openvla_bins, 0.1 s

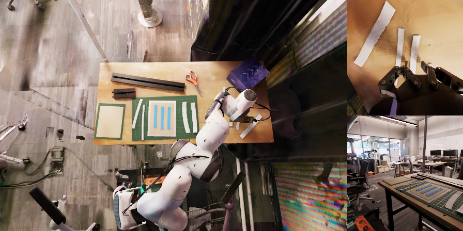R 394 -16 1333, -2 26 97, -99 -11 1, 44. Camera 1308, 0 -24 -97

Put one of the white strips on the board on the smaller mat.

128 128 129 128 128 128 128
